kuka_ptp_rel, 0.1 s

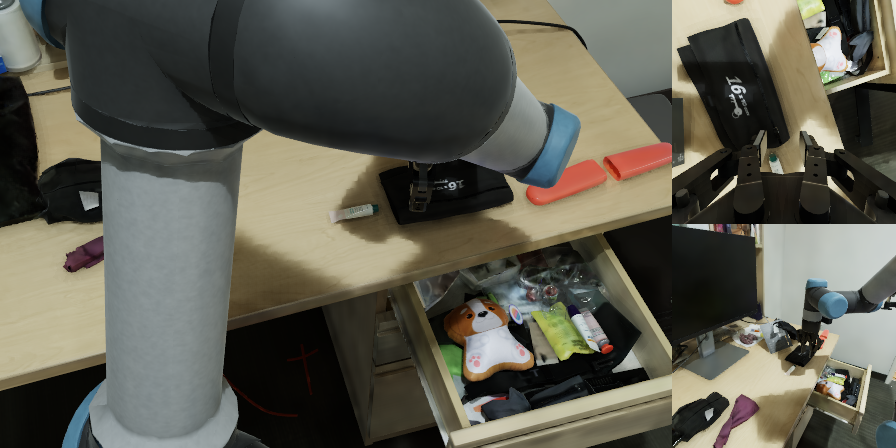R joints -228 -73 119 -136 -90 64, 434 -278 75, 0 0 -100, -93 37 0, 36. Camera -194 32 851, 60 -19 -78, -30 -95 0

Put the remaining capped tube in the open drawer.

PTP_REL {A1 1.78, A2 0.26, A3 -0.15, A4 0.09, A5 0.03, A6 -0.90}
GRIP(36.5)
